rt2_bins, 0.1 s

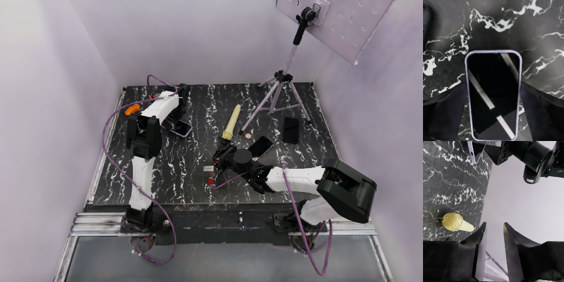R 288 8 152, 68 68 -27, 16 22 96, 25. L 468 241 44, 24 50 -83, 86 -50 -6, 75. Camera -122 23 851, 51 2 -86, 0 -100 -2

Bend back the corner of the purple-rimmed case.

0 128 128 128 128 128 128 187 124 122 132 126 127 113 158
